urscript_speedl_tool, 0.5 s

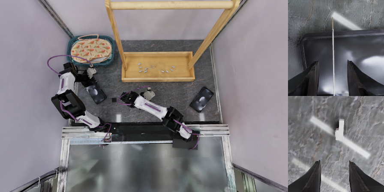R -16 947 155, 35 90 27, 61 0 -79, 30. L -401 953 319, 41 87 26, 56 -2 -83, 30. Camera 1004, 0 98 21, 100 0 0

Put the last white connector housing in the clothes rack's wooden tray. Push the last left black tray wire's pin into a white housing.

speedl(in_tool([0.000, -0.002, 0.000, 0.00, 0.00, 0.00]), a=5) # right
rq_move(168) # right
speedl(in_tool([0.000, 0.000, 0.000, 0.00, 0.00, 0.00]), a=5) # left
rq_move(164) # left
